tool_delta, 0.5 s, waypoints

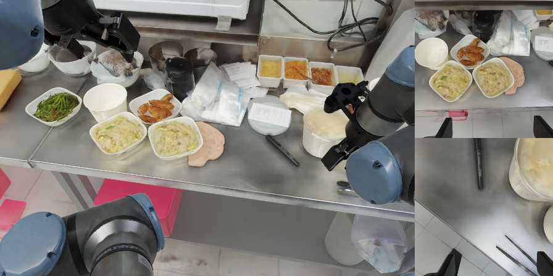R 308 566 433, -1 98 20, 86 -9 50, 87. L -176 286 443, 10 89 45, 98 -2 -19, 87. Camera 714, -1 75 66, 100 1 0

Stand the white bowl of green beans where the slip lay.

R497499501500499500501 L581356606498490456500
